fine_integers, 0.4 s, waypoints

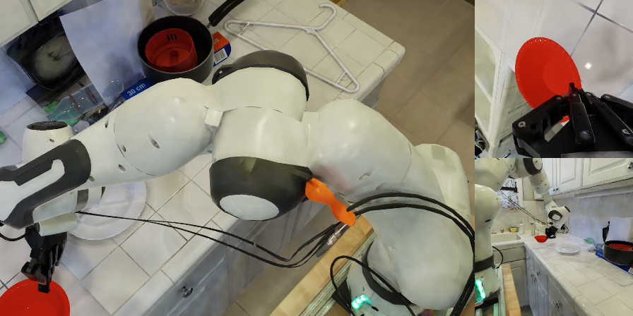R 478 477 68, -30 56 -78, 40 -67 -63, 3. Camera 14 410 1077, 33 -35 -87, -73 -69 0
47793,47722,6813,-23840,-6420,1993,341

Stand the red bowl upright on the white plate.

47733,46041,9524,-23895,-6489,2322,0
